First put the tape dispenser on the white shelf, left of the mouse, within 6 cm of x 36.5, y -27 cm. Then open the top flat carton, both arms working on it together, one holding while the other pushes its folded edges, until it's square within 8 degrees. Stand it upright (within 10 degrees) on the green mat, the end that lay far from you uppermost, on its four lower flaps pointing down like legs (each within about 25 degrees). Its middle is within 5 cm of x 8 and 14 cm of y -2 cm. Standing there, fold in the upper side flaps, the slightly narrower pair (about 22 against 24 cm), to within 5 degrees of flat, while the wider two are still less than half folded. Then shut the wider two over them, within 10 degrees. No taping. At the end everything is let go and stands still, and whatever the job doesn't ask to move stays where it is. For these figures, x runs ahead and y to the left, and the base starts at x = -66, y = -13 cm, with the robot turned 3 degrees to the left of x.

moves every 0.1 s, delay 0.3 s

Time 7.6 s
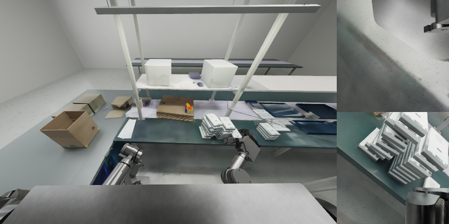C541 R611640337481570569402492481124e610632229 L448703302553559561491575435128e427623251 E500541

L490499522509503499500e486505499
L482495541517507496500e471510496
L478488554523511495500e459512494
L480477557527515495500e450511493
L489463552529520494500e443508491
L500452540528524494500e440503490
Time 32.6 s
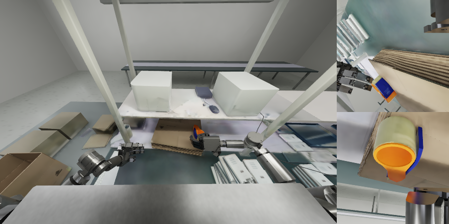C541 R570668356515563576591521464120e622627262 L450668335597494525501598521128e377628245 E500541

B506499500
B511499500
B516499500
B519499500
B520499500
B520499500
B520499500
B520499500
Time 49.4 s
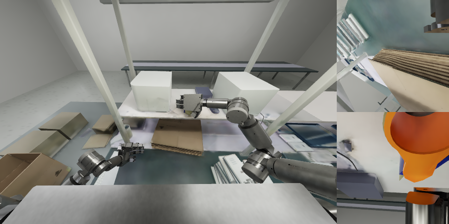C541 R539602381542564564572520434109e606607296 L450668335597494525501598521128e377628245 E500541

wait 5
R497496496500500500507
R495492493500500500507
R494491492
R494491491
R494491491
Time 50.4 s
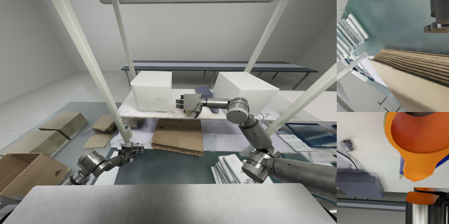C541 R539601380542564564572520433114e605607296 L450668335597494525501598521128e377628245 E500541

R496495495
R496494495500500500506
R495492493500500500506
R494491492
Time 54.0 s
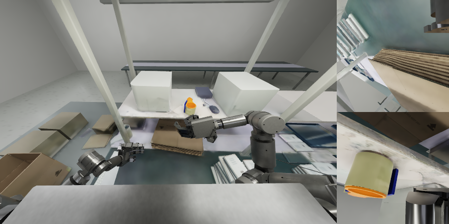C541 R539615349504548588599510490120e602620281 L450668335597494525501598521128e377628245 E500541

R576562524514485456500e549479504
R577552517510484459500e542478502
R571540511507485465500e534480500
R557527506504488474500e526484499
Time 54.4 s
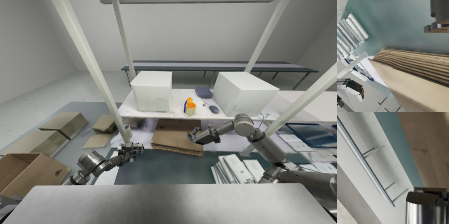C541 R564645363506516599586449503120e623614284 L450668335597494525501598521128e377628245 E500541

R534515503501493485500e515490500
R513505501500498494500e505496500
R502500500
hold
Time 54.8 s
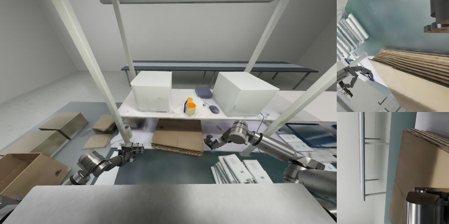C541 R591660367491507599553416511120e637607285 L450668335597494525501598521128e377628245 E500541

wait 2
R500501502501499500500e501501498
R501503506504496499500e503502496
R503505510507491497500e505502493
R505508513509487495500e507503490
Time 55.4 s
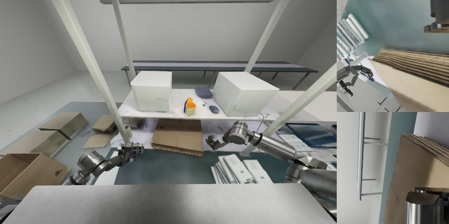C541 R593661368489507599550414511120e638606285 L450668335597494525501598521128e377628245 E500541

R505510514511483493500e508504488
R505511512512479490500e510504486
R504512507513477488500e510504485
R502514502513474487500e511503484
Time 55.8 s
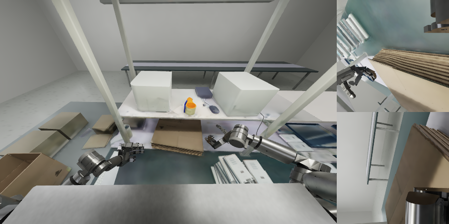C541 R593664373472496596544410509120e640607282 L450668335597494525501598521128e377628245 E500541

R500517495512472485500e511502484
R498519489511472484500e510502485
R497520484509472484500e509501486
R497520481507474485500e508501488
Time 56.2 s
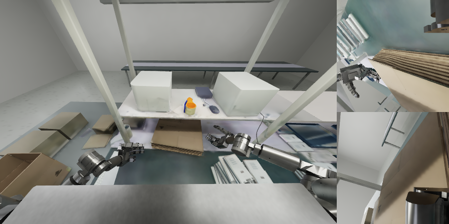C541 R593669375436487576524403503120e644609275 L450668335597494525501598521128e377628245 E500541

R498518481505478488500e506500490
R499514484503484491500e505500493
R499508490502491495500e503499496
R500502496501497498500e501499498
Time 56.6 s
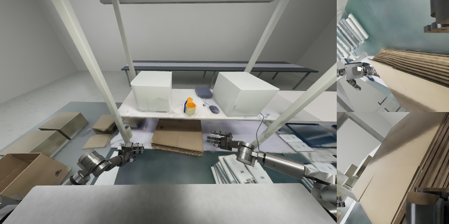C541 R592678368409497541501400495120e648610270 L450668335597494525501598521128e377628245 E500541

hold
hold
hold
hold
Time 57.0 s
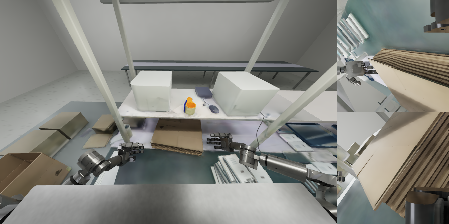C541 R592681365405502531495400492120e649610268 L450668335597494525501598521128e377628245 E500541

L501504504
L502508509
L503506508
L503506508500501500500
L503507510
L503505508
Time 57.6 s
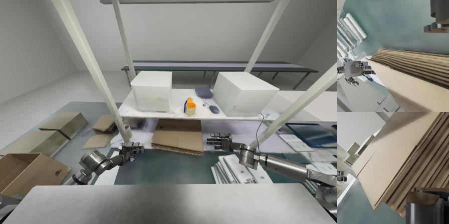C541 R592681365405502531495400492120e649610268 L450670337596494526500598521128e378628246 E500541

L504504508
L504505511
L503503510
L504502510
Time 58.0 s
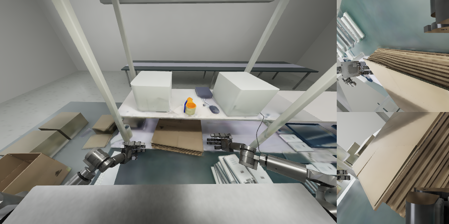C541 R592681364405502531495400492120e649610268 L451673340597494525501598521128e380629248 E500541

L505503512
L504501510
L505501509
L507502510
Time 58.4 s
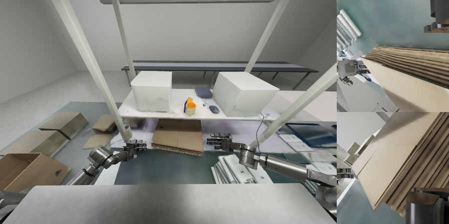C541 R592681364405502531495400492120e649610268 L453675345597494525501598521128e383629251 E500541

L510501507
L511500504
L511499501
L512499498
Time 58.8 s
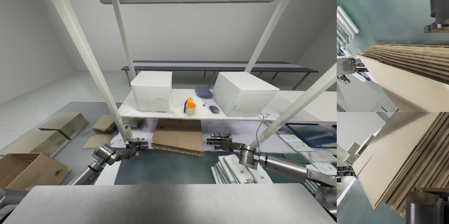C541 R592681364405502531495400492120e649610268 L455676349597494525501598521128e387629254 E500541

L513500497
L513500497
L513499496
L513499496
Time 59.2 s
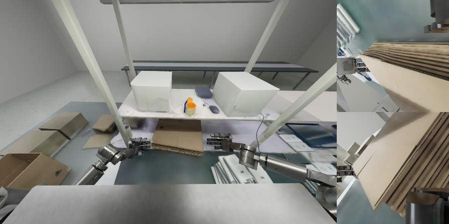C541 R592681364405502531495400492120e649610268 L460675349597494524501598522128e391629255 E500541

L513500496
L512500497
L507500498
L506500498
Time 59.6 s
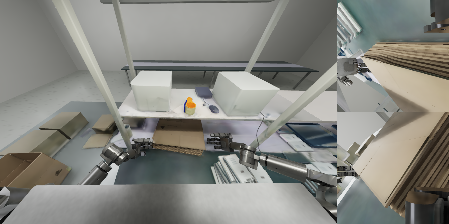C541 R592681364405502531495400492120e649610268 L466675348597494524501598522128e396630255 E500541

L508500497
L509499497
L502499497
L496500497
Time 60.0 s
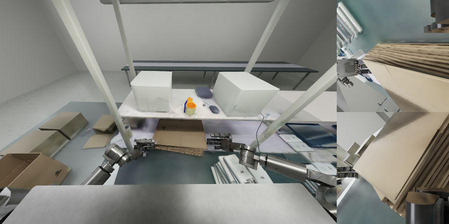C541 R592681364405502531495400492120e649610268 L469675347597494524501598522129e399630254 E500541

L494500497
L495500497
L497500496
L499500495
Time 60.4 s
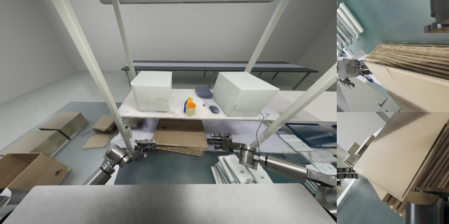C541 R592681364405502531495400492120e649610268 L470675346597494524501598522129e399630253 E500541

L499499496499501500500
L499499496
L499500496
L499500497
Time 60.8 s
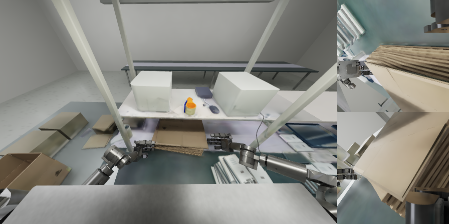C541 R592681364405502531495400492120e649610268 L469675344597494524501598521129e398631252 E500541

L499500498
L499500498
L499500498499500500500
L499500498
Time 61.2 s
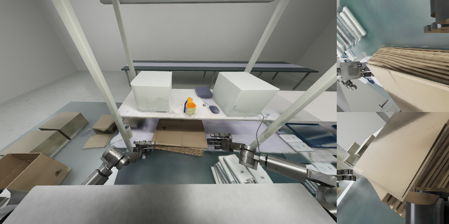C541 R592681364405502531495400492120e649610268 L469675343597494524501598521128e397631252 E500541

L500499498
L500499497
L500500497
L499500498499500500500
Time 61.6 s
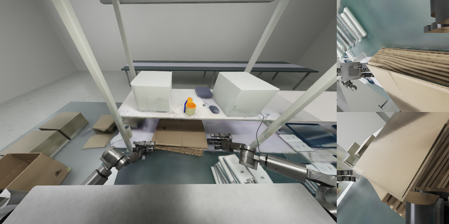C541 R592681364405502531495400492120e649610268 L468675342597494524501598520128e396631251 E500541

L499500498
L500500497
L500499498
L499500498
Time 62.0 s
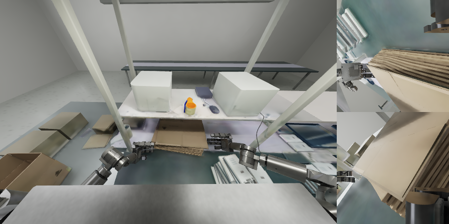C541 R592681364405502531495400492120e649610268 L468675341597494524501598519128e396631251 E500541

hold
hold
hold
hold
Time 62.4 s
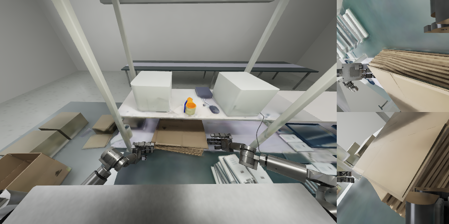C541 R592681364405502531495400492121e649610268 L468675340597494524501598519128e396631250 E500541

L506499499499499500500
L512499499
L513499499
L513499499499499500500
L513499499
L512499499499499500500
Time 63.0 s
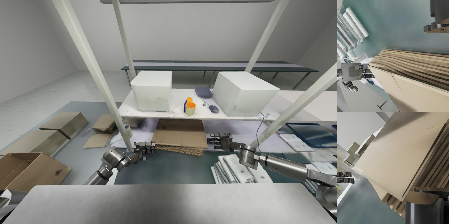C541 R592681364405502531495400492121e649610268 L471675339597494525501598518129e399631251 E500541

L513500499499498500500
L514499499
L513499499
L512499499500499500500
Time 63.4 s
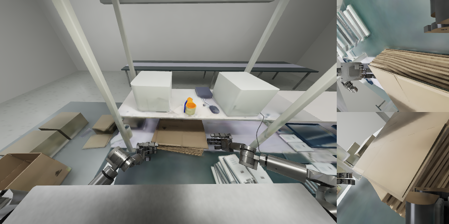C541 R592681364405502531495400492121e649610268 L476675339596495527501599517129e404631251 E500541

L513499499499498500500
L513499498
L513499499
L514499499500499500500
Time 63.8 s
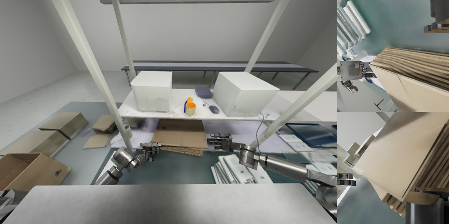C541 R592681364405502531495400492121e649610268 L482675339596495528500599516129e410630251 E500541

L513499499
L513499499499499500500
L513499499
L513499499499499500500
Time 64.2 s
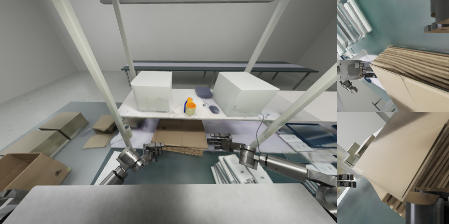C541 R592681364405502531495400492121e649610268 L488675338595495530500599515129e416629251 E500541

L513499499
L513499499500499500500
L512499499
L512499501500499500500
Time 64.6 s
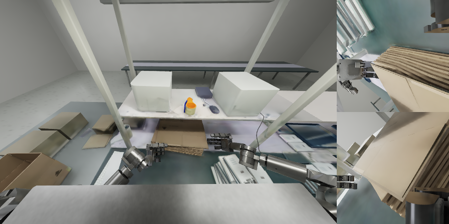C541 R592681364405502531495400492121e649610268 L493675338595496531500599514129e422628252 E500541

L513499503
L510499502
L509499504
L511499505
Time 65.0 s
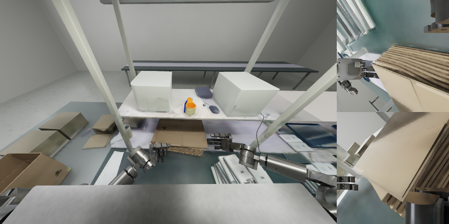C541 R592681364405502531495400492121e649610268 L498675338594496533499599513129e427626253 E500541

L509498504
L504499507
L501499512
L501499509
